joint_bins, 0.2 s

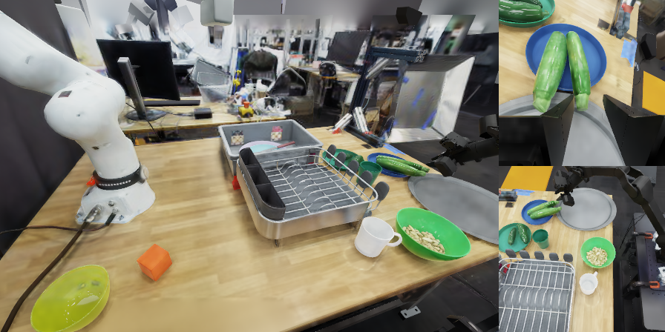R joints -36 142 119 -31 -25 -52, 533 -302 89, 68 2 -73, 31 -91 26, 36. Camera 113 576 493, 79 -25 -56, -29 -96 2

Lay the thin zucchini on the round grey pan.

129 130 126 132 129 129 108
